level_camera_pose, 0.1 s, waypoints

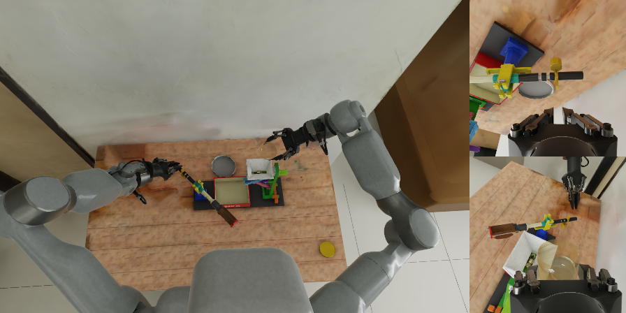R 123 953 492, -67 74 -2, -36 -31 88, 60. L -218 1091 501, 50 72 49, -70 0 72, 16. Camera 1272, 0 90 44, 100 0 0
R531738373433574498464469588060 L445773375550572549430500572016

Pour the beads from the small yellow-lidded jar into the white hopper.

R538728372432573498466470589019 L445773375550571550430500571016
